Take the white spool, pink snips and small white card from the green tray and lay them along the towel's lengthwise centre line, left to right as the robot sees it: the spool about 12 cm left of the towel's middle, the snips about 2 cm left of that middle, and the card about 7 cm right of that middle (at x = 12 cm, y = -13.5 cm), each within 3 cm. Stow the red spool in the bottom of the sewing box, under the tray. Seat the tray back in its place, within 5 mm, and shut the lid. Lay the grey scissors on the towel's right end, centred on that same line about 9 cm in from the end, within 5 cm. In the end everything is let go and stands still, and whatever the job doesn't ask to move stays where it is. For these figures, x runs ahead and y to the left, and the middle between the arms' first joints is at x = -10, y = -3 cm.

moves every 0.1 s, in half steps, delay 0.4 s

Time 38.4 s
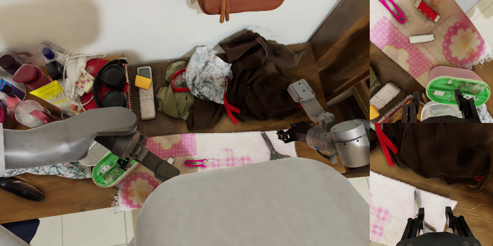C576 R574708300485594531590500543036e645618234 L471699280500600499447499415061e407590261

hold
L496504499502502502500e502502502
L482510497503506510500e507504509
L468518496503512521500e513508520
L460522494507516525500e520514527
L458522498510516528500e524518532
L462520499512518530500e529522536
L471516502514518526500e533526537
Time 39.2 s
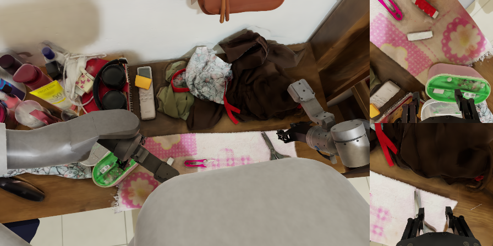C576 R574708300485594531590500543036e645618234 L467700280492600502444497417061e408591263

L484514502515518522500e531526535
L492510501514516516500e530526531
L502508498512512512500e527524526
L502506498511508508500e522520519
L505506497506506503500e514512512
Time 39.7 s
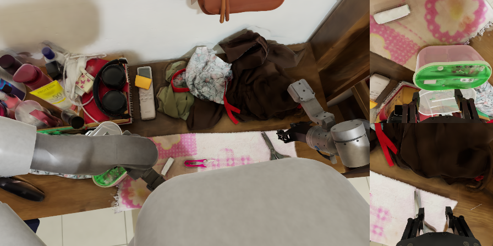C576 R574708300485594531590500543036e645618234 L459704283470593519433493426061e414596270

L501504496e505504505
hold
hold
hold
hold
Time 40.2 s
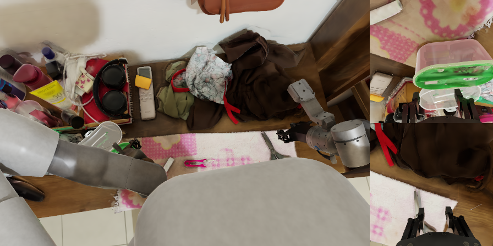C576 R574708300485594531590500543036e645618234 L459705283466590528428495430061e419600275

L500504500500500500468
L500508502502502498468
L497508504503502496478
L496508501502500498495
L498508502502500498500
L498508502
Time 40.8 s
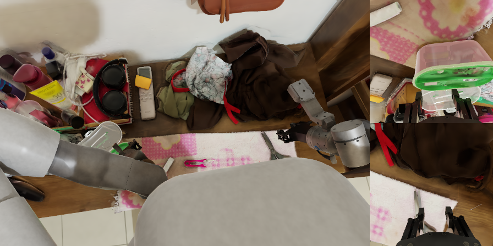C576 R574708300485594531590500543036e645618234 L460706283467590529428496431035e419600275

L497506504502500498500
L499506504
L499506504
L501506506e493510493
L503504507e493512495
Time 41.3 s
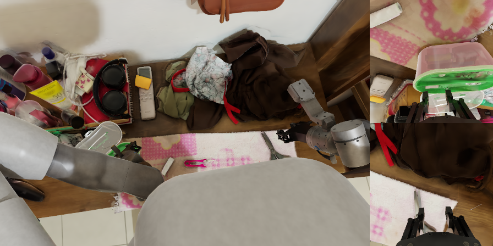C576 R574708300485594531590500543036e645618234 L459708283469590531427499432030e418602274

L503506505
L501506504
L501506504
L500508502
L498508502
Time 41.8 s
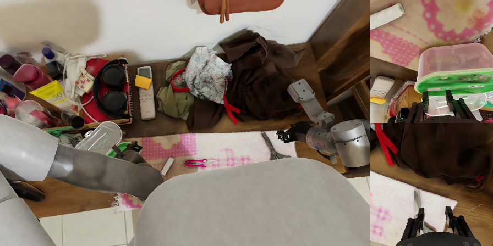C576 R574708300485594531590500543036e645618234 L460709284469590531427499431030e418604273

L496506499
L500500500
hold
hold
hold
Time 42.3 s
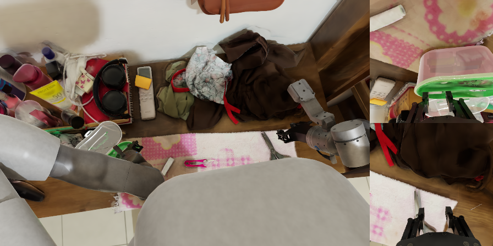C576 R574708300485594531590500543036e645618234 L460710284470590532427499432030e418605274

hold
L500500502500500500488
L500500502500500500488
L500500502500500500491
hold
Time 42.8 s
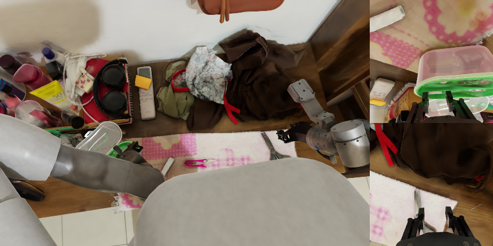C576 R574708300485594531590500543036e645618234 L460710284469590531427499432030e418605274

hold
hold
L504482501499500496506
L508462501495500493500
L537450509493498489500
